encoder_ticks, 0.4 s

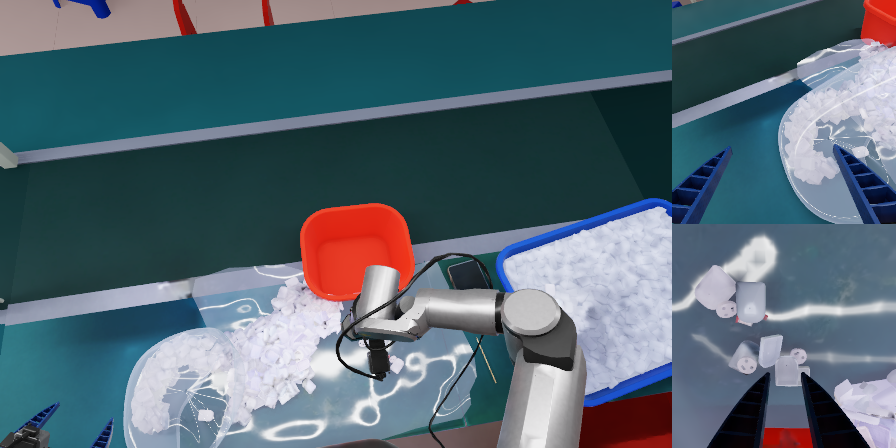R joints -74 -49 86 -97 108 -64 -22, 358 -144 28, 0 0 -100, -1 100 0, 30. L joints 31 25 56 -124 -88 -77 -35, 251 418 207, 76 -31 -57, -40 -92 -4, 102. Camera 142 -36 1115, 42 -7 -90, -16 -99 0
1206,1485,3032,947,3272,1316,1801,30,2398,2330,2684,638,1049,1174,1654,102

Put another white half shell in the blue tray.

1212,1491,3035,953,3277,1321,1803,0,2398,2330,2684,638,1049,1174,1654,102
